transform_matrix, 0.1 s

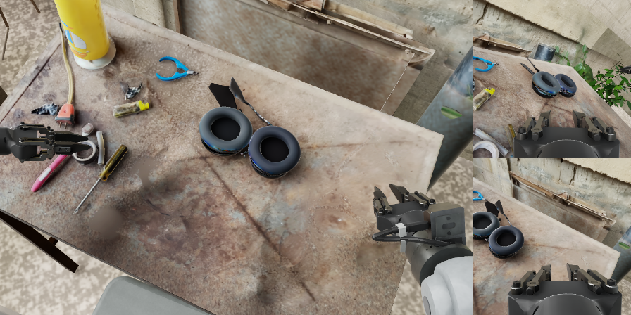R 487 -327 195, 66 31 -69, 50 -86 9, 27. L 391 214 160, 49 -79 -37, -57 -61 54, 38. Camera 102 -208 960, 41 16 -90, 36 -93 0
right matrix: 0.564 0.503 0.655 0.487 0.406 -0.860 0.311 -0.327 0.720 0.091 -0.688 0.195; gripper: 0.027
left matrix: 0.656 -0.572 0.492 0.391 0.055 -0.613 -0.788 0.214 0.752 0.544 -0.371 0.160; gripper: 0.038

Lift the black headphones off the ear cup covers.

right matrix: 0.562 0.517 0.645 0.497 0.421 -0.851 0.316 -0.315 0.712 0.094 -0.696 0.189; gripper: 0.026
left matrix: 0.661 -0.585 0.470 0.397 0.060 -0.583 -0.810 0.209 0.748 0.564 -0.350 0.159
